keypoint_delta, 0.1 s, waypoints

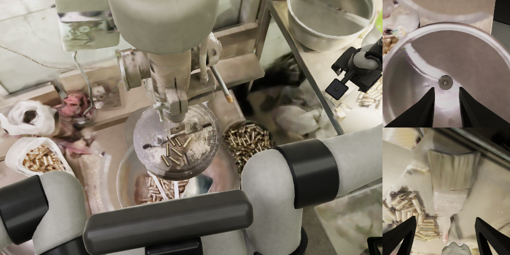R 446 861 550, 16 98 14, -69 1 72, 65. L -440 999 220, 41 89 23, 47 1 -88, 27. Camera 1203, 0 91 42, 100 0 0

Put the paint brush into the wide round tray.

R504511499503501505496497511 L501500500502499496497500503
